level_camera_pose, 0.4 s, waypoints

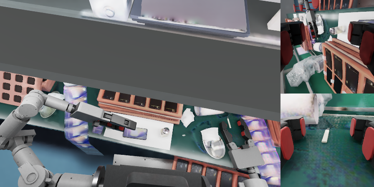R 644 1146 300, -15 6 99, 99 1 15, 106. L -53 905 211, 84 53 -16, -50 85 16, 106. Camera 1171, 1 91 41, 100 -2 0
R661786325485506599599501515106 L487726303584553484450585516106

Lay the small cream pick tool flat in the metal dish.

R661788325484506599599501516106
